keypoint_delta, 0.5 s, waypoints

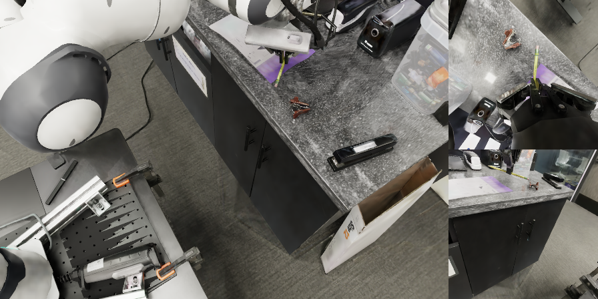R 157 631 587, 17 98 6, -93 15 33, 6. Camera 706, 0 89 45, 100 0 0

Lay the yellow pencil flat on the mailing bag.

R451513583498497538509498509
